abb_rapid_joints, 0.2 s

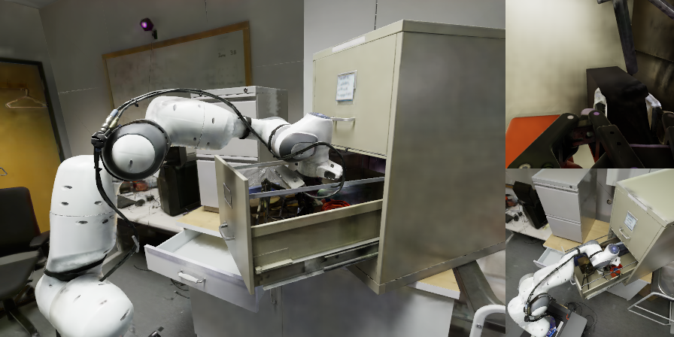R joints 0 13 -32 -94 20 106 1, 576 -252 208, 15 17 -97, 61 76 23, 42. Camera -159 -539 586, 81 53 -24, 54 -84 -5
MoveAbsJ [-0.4,12.7,-31.7,-94.5,19.9,106.1,1.3], vmax, fine, tool0;
g_MoveTo 41.7;

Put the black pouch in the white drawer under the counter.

MoveAbsJ [1.4,12.5,-31.4,-91.9,15.0,103.4,0.6], vmax, fine, tool0;
g_MoveTo 1.0;
